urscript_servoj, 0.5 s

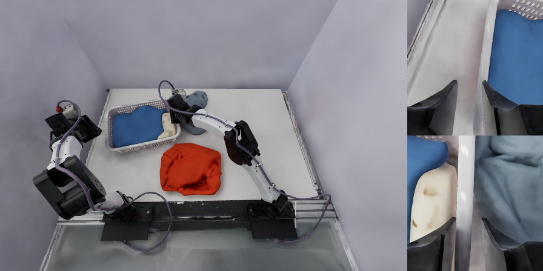R joints 46 140 120 -24 15 26, 457 122 80, 67 32 -67, 29 -94 -17, 31. L joints 37 81 52 -12 21 -2, 337 479 142, 78 12 -62, 36 -89 27, 30. Camera -124 5 858, 52 -3 -85, -2 -100 2
servoj([0.8002, 2.4499, 2.0869, -0.4144, 0.2558, 0.4609]) # right
rq_move(167) # right
servoj([0.6445, 1.4216, 0.9038, -0.2140, 0.3730, -0.0364]) # left
rq_move(167) # left

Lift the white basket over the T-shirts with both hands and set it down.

servoj([0.8093, 2.3625, 2.1044, -0.3856, 0.2204, 0.4716]) # right
rq_move(170) # right
servoj([0.6498, 1.4094, 0.9119, -0.2175, 0.3871, -0.0223]) # left
rq_move(169) # left
